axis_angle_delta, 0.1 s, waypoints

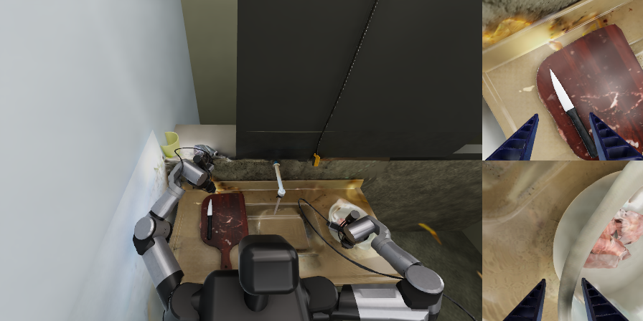R 290 -538 194, 21 -19 -96, 77 -58 28, 41. L 524 199 333, 34 -15 -93, -41 -91 0, 59. Camera -76 64 1216, 68 -4 -73, -3 -100 3

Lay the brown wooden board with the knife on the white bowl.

right position: -1.4 3.3 6.5; rotation: -0.04 0.58 -0.81 0.6; gripper: 4.6
left position: 0.0 0.0 0.0; rotation: 0.23 -0.30 0.93 0.2; gripper: 6.0
